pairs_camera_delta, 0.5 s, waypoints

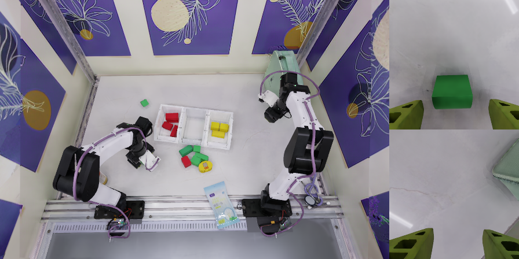R 360 -69 975, 5 23 97, 74 -67 12, 40. L -232 137 974, 1 52 85, -63 67 -40, 55. Camera 946, -1 -50 -86

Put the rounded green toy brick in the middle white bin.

R: position x=-1 y=+0 z=+0 rotation rx=+0.2 ry=+0.3 rz=-0.2 | L: position x=+1 y=+10 z=+21 rotation rx=+0.2 ry=-0.3 rz=-0.4 grip=+1
